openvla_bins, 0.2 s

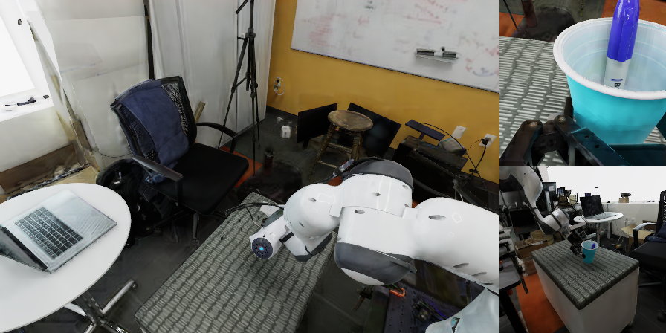R 139 247 1100, 30 0 95, 91 30 -29, 75. Camera 951, 6 -78 -62

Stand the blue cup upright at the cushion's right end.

139 117 148 145 132 122 217
